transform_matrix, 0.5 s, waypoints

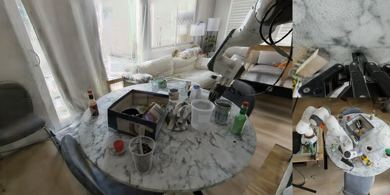R 515 -320 17, 23 26 -94, -76 65 -1, 10. Camera 117 507 506, 71 -54 -45, -61 -79 -3
matrix: -0.612 -0.757 0.230 0.515 -0.712 0.654 0.257 -0.320 -0.345 -0.006 -0.939 0.017; gripper: 0.010

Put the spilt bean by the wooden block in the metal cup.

matrix: -0.606 -0.792 0.074 0.444 -0.785 0.611 0.102 -0.274 -0.126 0.004 -0.992 0.157; gripper: 0.000
